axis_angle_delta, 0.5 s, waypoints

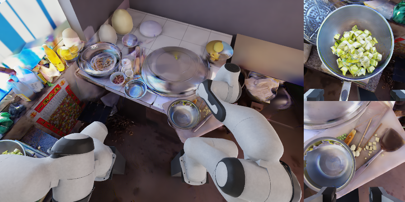R 311 -365 315, 0 1 -100, -4 -100 -1, 38. L -130 699 436, 2 4 -100, 100 -2 2, 76. Camera -176 -14 1142, 48 0 -88, 4 -100 2

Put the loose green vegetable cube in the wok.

right position: 0.0 0.0 0.0; gripper: 4.0
left position: -0.7 -2.1 1.2; rotation: -0.83 0.46 0.32 3.0; gripper: 7.8
